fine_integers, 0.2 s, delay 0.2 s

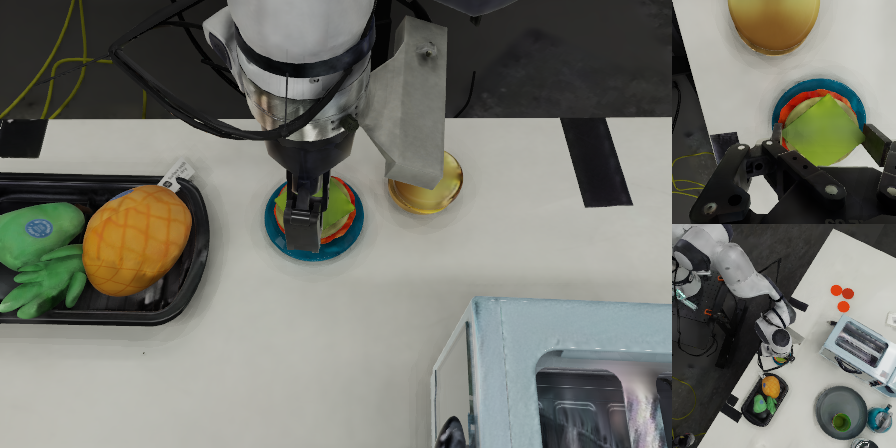R 585 -215 32, 0 1 -100, 94 -34 0, 78. Camera 873 -268 564, -44 12 -89, 24 97 1
58492,-21503,3239,-25650,-18041,-47,7772

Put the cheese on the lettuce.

58424,-21471,3383,-25656,-18026,-67,7058
